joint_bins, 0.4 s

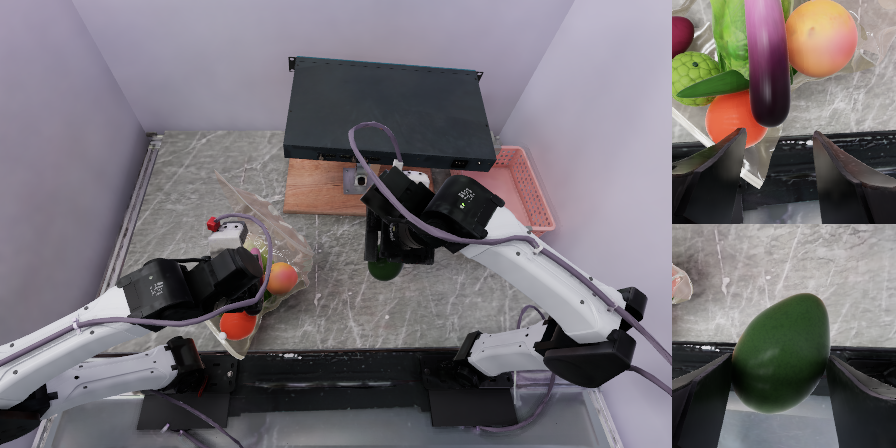R joints 53 79 92 -83 16 53, 172 -110 257, 43 9 -90, -2 -99 -11, 68. L joints -61 52 55 -68 -25 -56, 128 167 176, 56 -14 -82, -3 -99 15, 51. Camera -122 8 855, 52 -3 -86, -2 -100 2

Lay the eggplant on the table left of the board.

23 121 125 133 106 87 79 128 128 127 128 128 128 147
